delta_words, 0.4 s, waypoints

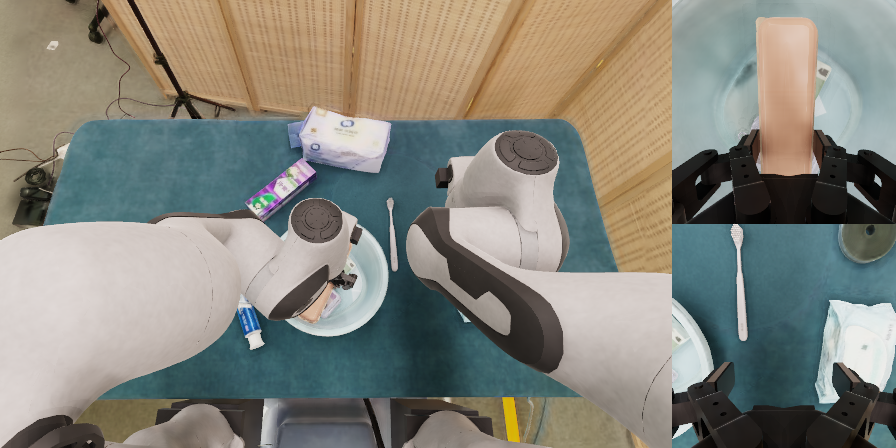R 216 688 230, 0 100 0, 100 0 1, 85. L -21 783 183, 1 100 0, 91 -1 -41, 47. Camera 859, 0 93 36, 100 0 0

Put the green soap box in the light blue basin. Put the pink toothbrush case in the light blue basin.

R right 0 tipaway 0 L right 4 down 15 away 5 tipaway 0 open 15
